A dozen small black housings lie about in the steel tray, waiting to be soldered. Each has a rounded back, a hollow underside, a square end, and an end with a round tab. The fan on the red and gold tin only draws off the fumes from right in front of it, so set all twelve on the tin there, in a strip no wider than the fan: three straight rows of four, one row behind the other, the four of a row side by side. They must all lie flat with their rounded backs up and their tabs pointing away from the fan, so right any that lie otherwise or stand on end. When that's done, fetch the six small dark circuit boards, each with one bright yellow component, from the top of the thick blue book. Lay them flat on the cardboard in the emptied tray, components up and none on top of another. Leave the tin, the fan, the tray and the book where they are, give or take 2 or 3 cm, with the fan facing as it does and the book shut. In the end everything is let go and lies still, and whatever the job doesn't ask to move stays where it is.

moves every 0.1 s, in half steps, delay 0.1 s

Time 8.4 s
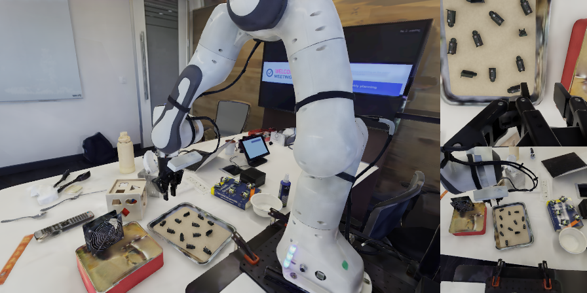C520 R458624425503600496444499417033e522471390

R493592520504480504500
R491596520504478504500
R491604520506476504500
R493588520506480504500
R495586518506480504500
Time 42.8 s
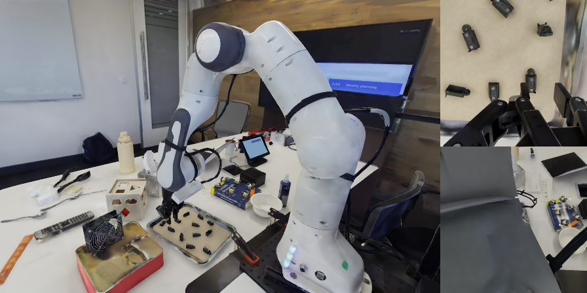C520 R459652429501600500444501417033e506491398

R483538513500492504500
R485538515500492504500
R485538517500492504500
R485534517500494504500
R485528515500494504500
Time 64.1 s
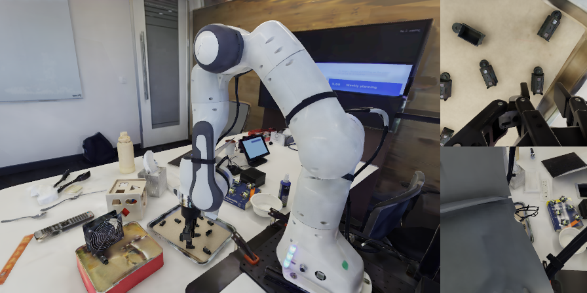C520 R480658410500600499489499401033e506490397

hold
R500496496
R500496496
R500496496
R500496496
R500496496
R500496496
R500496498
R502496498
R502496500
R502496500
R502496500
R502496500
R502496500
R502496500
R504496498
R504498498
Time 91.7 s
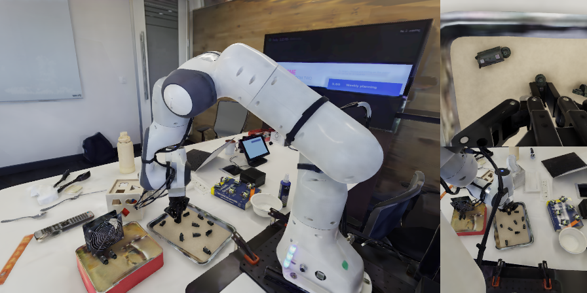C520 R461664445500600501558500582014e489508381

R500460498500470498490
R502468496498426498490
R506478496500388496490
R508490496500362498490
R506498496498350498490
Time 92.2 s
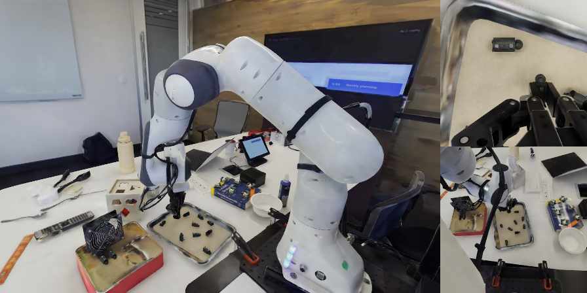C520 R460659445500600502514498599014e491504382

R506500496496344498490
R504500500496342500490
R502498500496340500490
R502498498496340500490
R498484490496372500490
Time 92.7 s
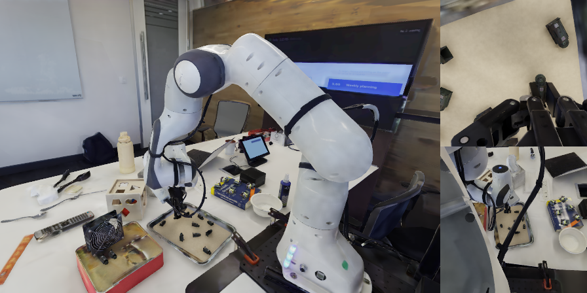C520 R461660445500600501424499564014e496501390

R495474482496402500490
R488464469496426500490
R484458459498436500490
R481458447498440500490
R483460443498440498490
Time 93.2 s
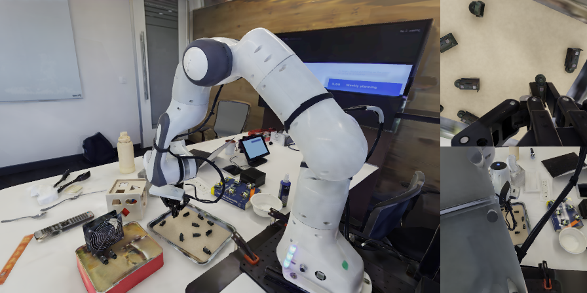C520 R458654441499600500402499518014e500495393

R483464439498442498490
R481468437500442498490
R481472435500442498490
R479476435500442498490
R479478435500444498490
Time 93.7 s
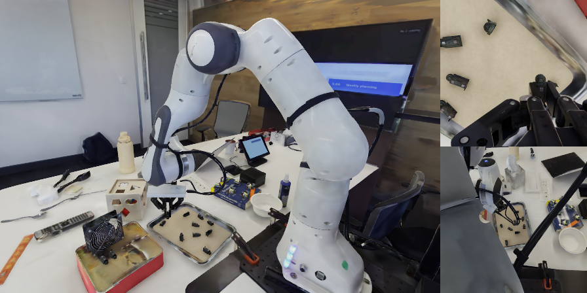C520 R452648430499600500402499482014e502489389

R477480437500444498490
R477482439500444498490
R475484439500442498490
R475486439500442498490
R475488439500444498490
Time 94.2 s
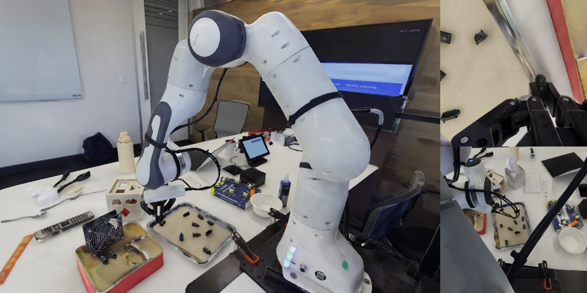C520 R446644418499600500414499449014e502486385

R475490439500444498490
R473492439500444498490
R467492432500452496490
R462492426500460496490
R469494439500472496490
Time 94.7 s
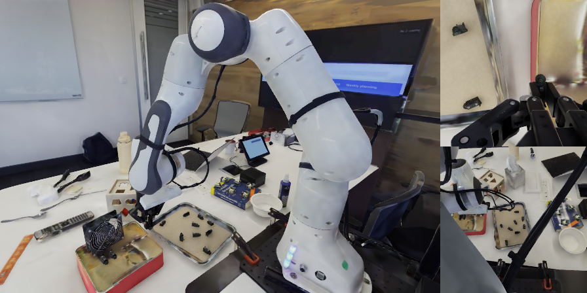C520 R440642406498600500434498425014e502485381

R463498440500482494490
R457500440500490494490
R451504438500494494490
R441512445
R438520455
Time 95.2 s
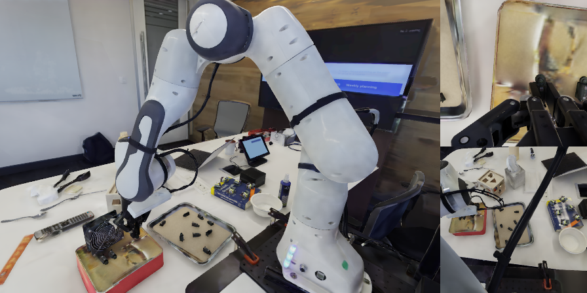C520 R432640393498600499442498419014e500485376

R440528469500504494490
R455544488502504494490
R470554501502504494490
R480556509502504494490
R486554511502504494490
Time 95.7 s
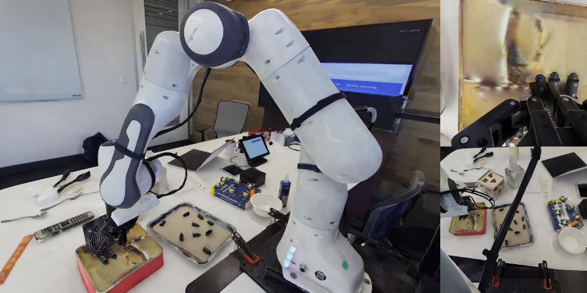C520 R426643388498600499442498418014e497488373

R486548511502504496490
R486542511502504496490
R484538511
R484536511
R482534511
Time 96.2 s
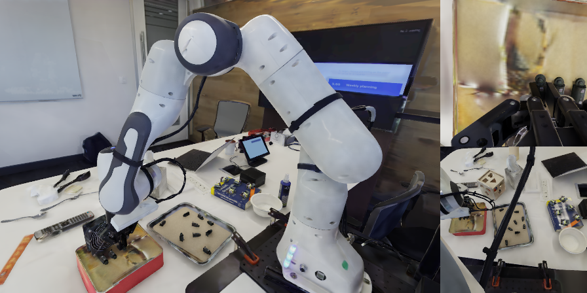C520 R425647388499600499442498418014e495492373

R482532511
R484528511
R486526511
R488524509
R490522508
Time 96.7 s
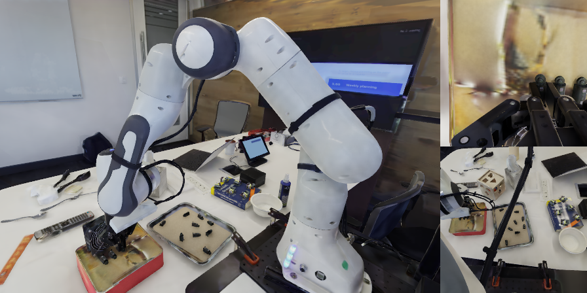C520 R424649388499600499442498419014e493494373

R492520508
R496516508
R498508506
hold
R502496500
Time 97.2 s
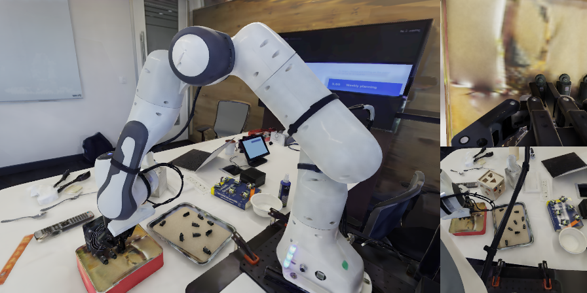C520 R423652389500600500441500420014e492496374

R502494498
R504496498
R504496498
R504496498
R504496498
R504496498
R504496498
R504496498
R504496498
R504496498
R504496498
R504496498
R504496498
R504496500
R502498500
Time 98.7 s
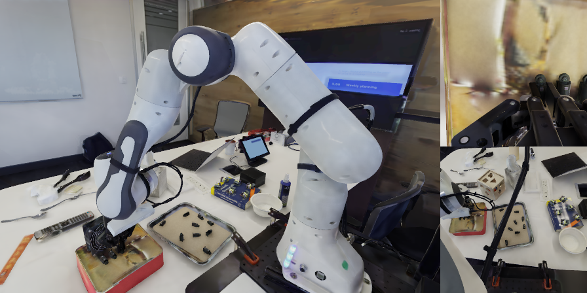C520 R423651389500600500441500420014e492496374

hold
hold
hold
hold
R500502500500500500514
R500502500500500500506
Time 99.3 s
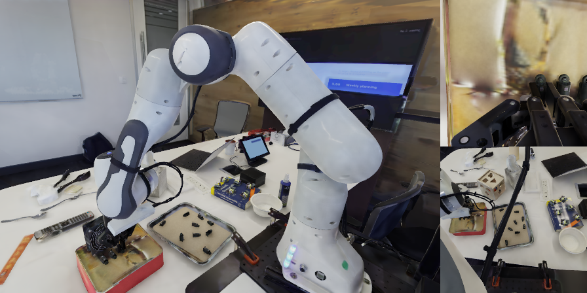C520 R423651389500600500441500420014e492496374

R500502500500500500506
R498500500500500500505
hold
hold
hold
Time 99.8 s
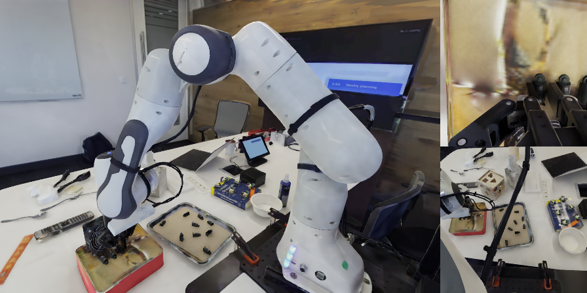C520 R423651389500600500441500420020e493495374

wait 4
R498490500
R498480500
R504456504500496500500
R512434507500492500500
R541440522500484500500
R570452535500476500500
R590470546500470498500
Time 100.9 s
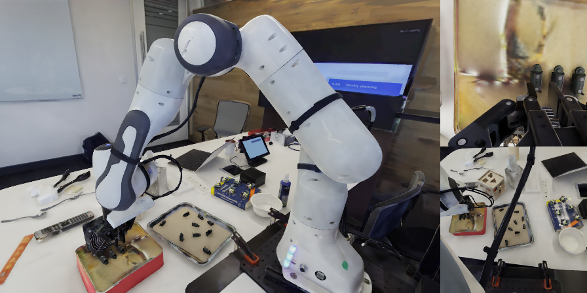C520 R425643391500600500444500417020e496490375

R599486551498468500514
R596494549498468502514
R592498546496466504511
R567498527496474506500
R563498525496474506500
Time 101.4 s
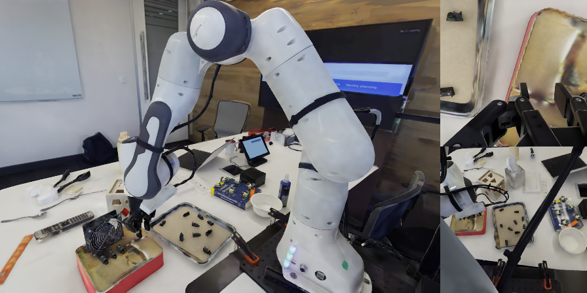C520 R443643402503600500459502409034e502484381

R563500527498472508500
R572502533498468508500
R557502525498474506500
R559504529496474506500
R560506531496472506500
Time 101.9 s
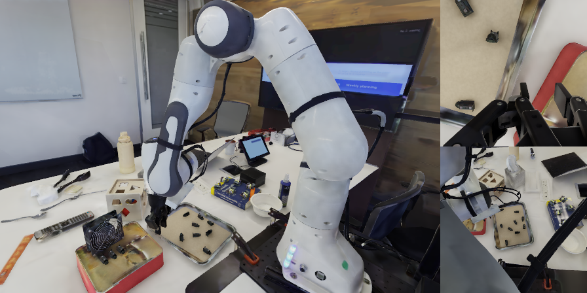C520 R456645408504600500473501404034e507483388

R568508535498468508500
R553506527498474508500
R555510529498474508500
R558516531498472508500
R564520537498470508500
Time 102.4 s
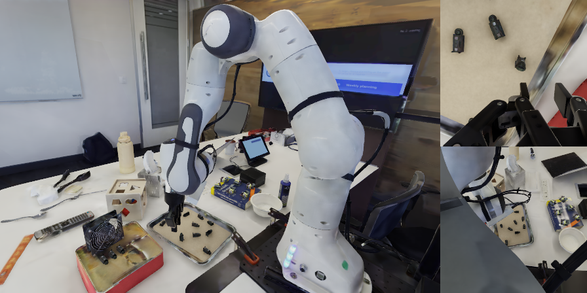C520 R468647415503600500488500401034e511483394

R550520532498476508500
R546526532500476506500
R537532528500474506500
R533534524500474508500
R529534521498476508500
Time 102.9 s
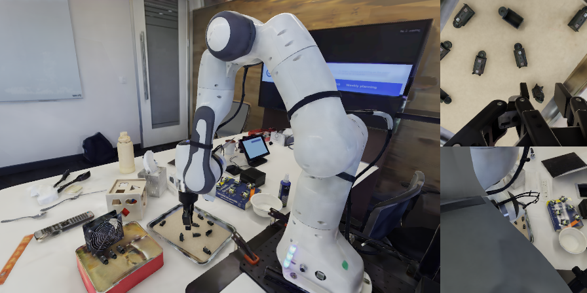C520 R479651421504600500502500400034e514484400

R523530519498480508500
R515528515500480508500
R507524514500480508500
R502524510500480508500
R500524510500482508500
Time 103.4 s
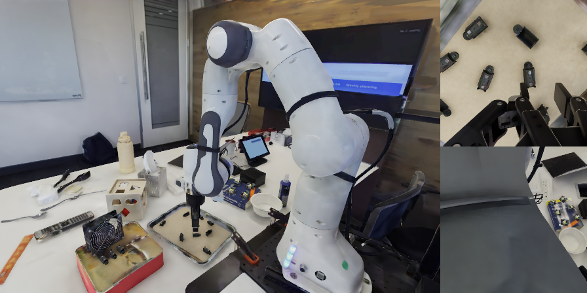C520 R484655423504600499512499401034e514487404

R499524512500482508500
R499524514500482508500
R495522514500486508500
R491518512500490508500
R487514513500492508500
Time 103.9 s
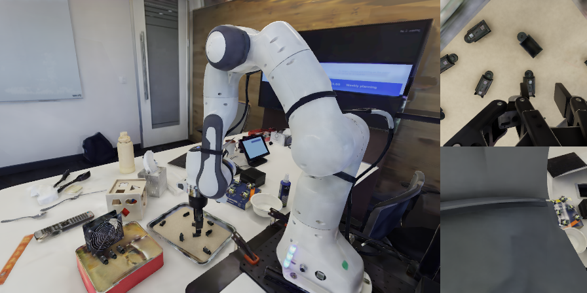C520 R487657423504600499519499402034e514489406

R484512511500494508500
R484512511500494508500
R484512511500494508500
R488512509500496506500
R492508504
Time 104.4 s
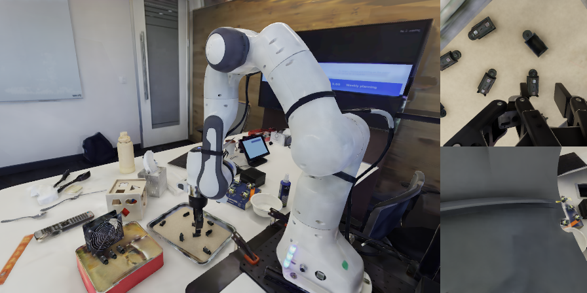C520 R486658425501600500521500402034e514490407

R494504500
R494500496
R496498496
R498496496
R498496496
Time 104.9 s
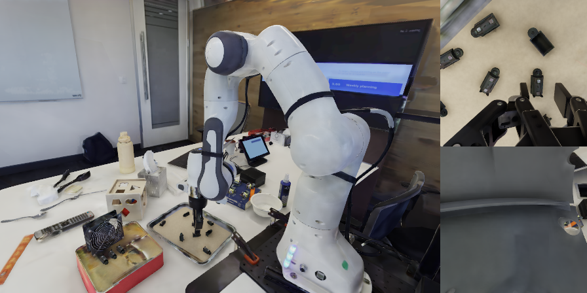C520 R485659425500600500522500402034e514491408

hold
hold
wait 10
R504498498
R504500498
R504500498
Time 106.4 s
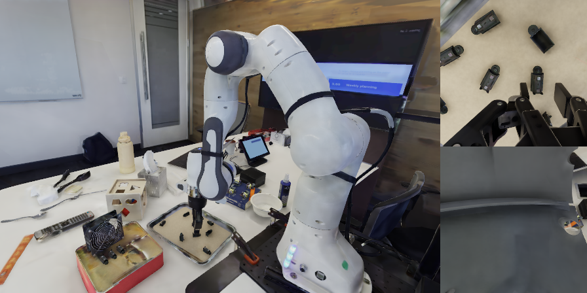C520 R484658425500600500522500403034e514491408

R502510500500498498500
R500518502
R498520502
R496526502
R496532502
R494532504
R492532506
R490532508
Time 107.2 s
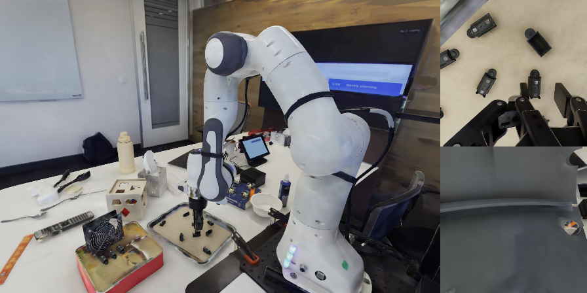C520 R485660424501600499522499403034e513492408

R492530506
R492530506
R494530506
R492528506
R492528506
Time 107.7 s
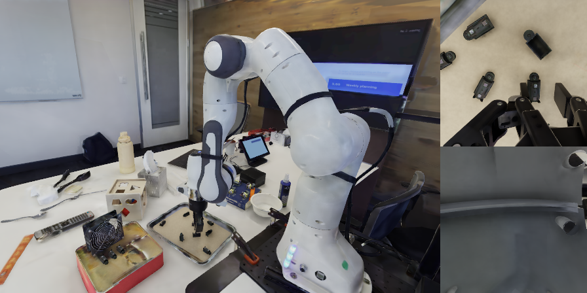C520 R486661424502600499522498403034e513494409

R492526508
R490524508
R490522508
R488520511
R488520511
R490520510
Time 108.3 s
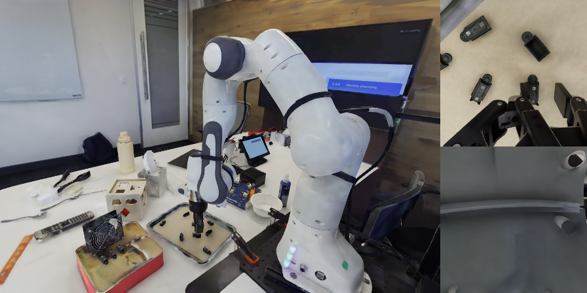C520 R486662424502600499522498403034e512495409

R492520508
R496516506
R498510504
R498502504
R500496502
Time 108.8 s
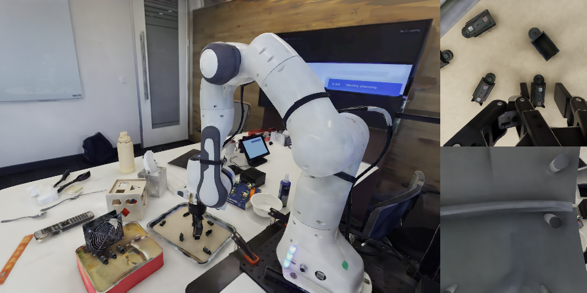C520 R485665424501600500523500403034e510498409

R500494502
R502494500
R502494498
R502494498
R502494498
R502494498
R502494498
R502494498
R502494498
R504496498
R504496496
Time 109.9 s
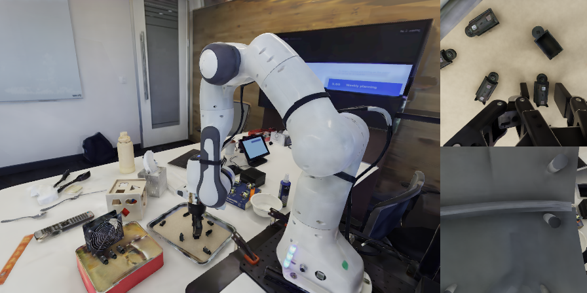C520 R484665425500600500523500403034e510498409

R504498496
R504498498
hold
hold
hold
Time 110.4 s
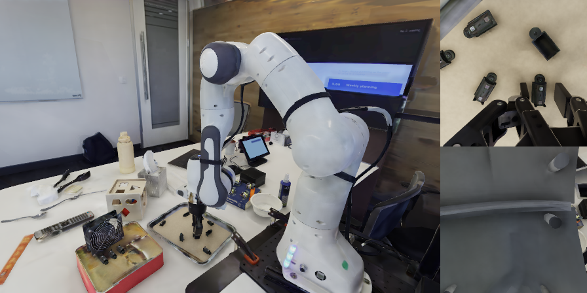C520 R485665425501600500523500403034e510497409

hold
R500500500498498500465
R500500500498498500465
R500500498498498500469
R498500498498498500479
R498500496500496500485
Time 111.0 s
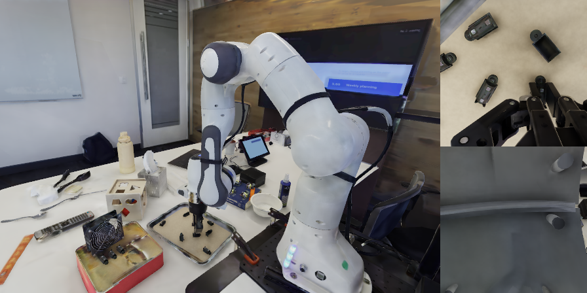C520 R485665425500600500522500402014e511497409

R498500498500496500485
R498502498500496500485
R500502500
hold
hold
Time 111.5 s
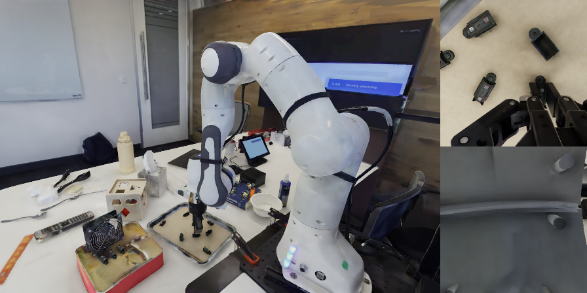C520 R485665424500600499524499403014e511496409

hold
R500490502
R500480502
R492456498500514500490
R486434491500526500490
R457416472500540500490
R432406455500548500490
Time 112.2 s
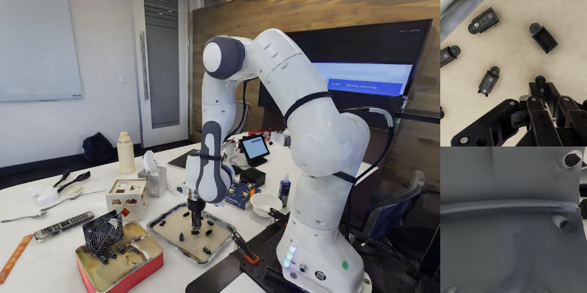C520 R482659425500600500517500401014e512492406

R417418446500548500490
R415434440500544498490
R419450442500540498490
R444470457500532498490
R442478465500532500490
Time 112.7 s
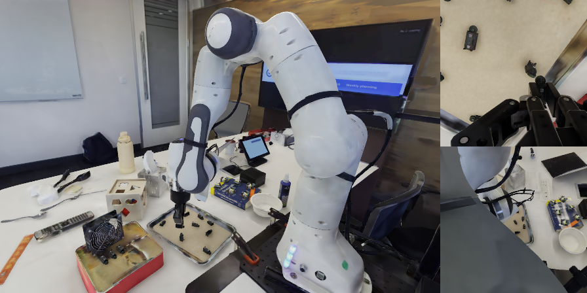C520 R467646415500600500495500400014e512483397

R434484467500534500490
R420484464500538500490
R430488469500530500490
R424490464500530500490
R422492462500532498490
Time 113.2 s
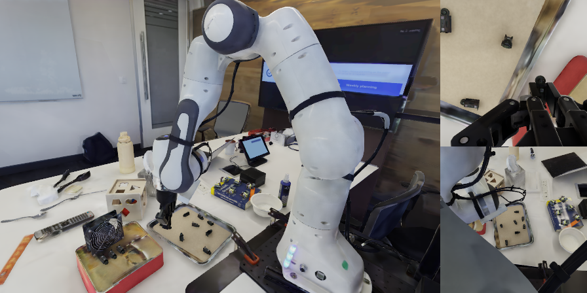C520 R456643409500600500480500402014e509481390

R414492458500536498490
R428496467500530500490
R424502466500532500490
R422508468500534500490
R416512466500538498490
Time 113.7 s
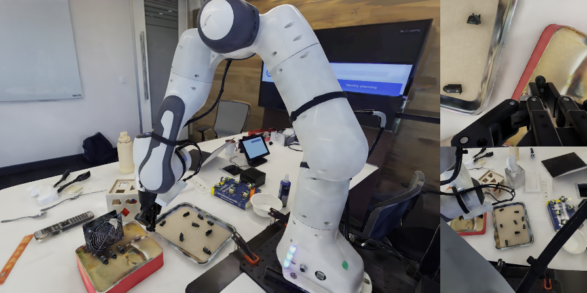C520 R444639401500600499465499406014e506481383

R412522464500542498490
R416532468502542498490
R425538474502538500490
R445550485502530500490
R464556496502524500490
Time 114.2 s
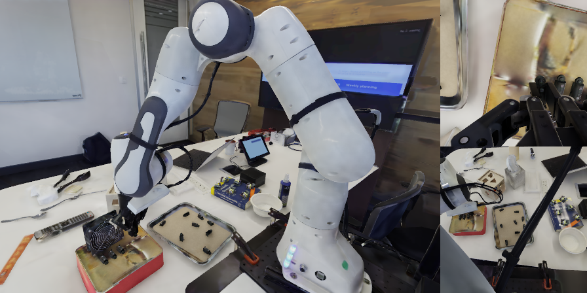C520 R431640394499600499448499415014e501485378

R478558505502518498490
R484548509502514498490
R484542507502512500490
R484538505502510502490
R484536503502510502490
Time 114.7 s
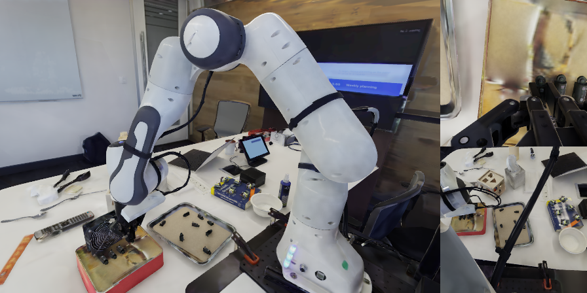C520 R430645394501600499444500417014e497489378

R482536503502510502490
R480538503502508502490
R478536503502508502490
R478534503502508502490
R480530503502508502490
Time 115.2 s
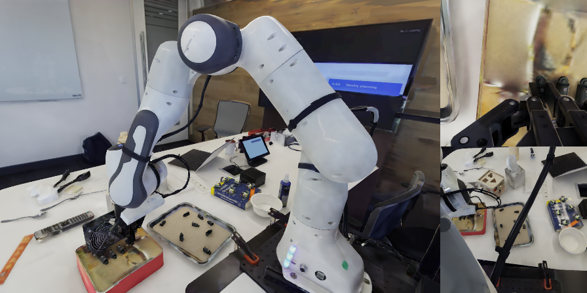C520 R430648394501600499444500417014e496491378

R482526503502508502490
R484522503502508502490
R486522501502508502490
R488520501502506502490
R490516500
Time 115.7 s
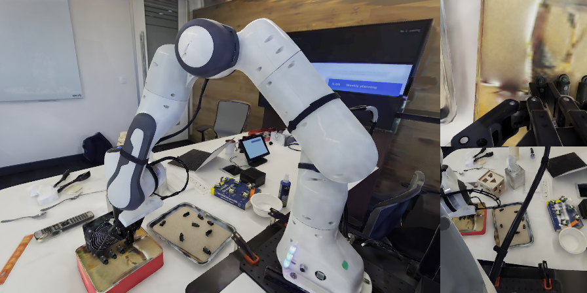C520 R428650394501600499442500419014e495493378

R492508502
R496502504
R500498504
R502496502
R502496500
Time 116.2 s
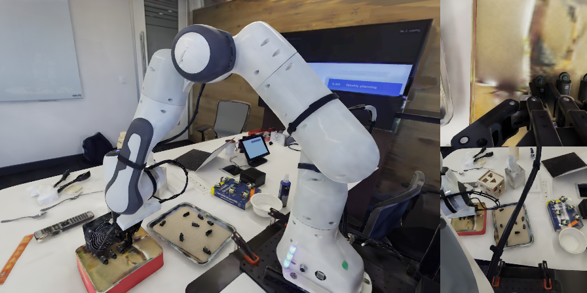C520 R427651395500600500441500419014e493495377

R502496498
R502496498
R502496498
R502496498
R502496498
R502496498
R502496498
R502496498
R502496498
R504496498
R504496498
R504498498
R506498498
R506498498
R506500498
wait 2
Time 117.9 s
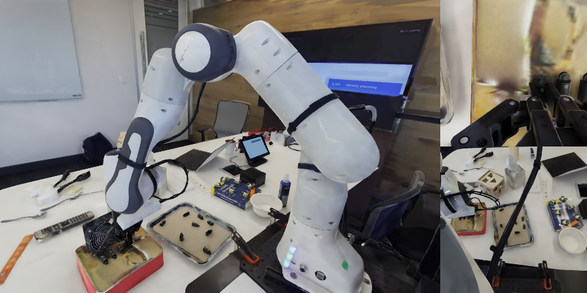C520 R428651395500600500441500419014e494495377

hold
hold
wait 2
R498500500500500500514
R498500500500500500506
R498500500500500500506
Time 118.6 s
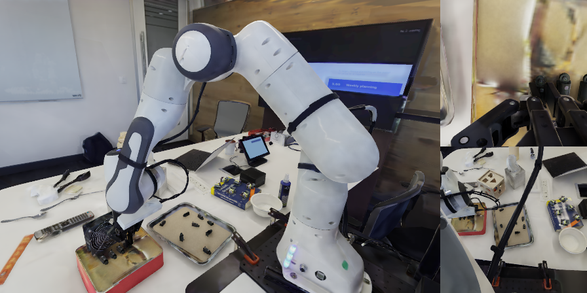C520 R428651395500600499441500420022e494494377

hold
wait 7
R498490502
R500478502
R504454504
R512434507500498500500
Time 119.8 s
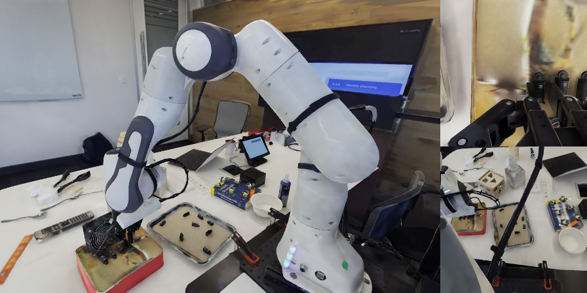C520 R426649395499600500441499420020e495493377

R541442524500494498500
R568454541500490498500
R587472552500488496500
R593488560500486496514
R591496560500486498514
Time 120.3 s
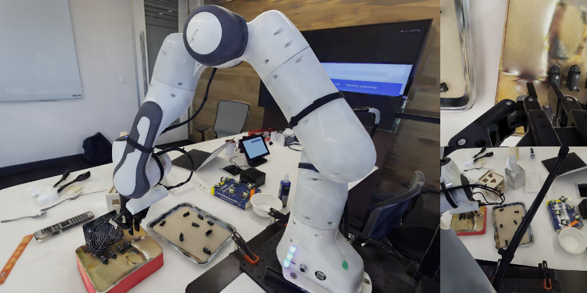C520 R435642403501600500444500417023e501486380

R585500558500486500510
R564500539500490502500
R562502539500490502500
R562504539500488502500
R570508547500486502500
